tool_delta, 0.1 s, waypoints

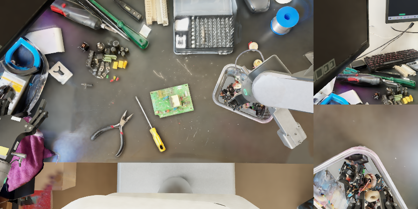R 159 818 138, -6 99 8, -81 0 -59, 22. L -335 700 112, 25 27 93, 97 1 -26, 70. Camera 855, -6 99 15, 100 6 0

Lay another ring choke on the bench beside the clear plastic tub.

R500500500499499500493
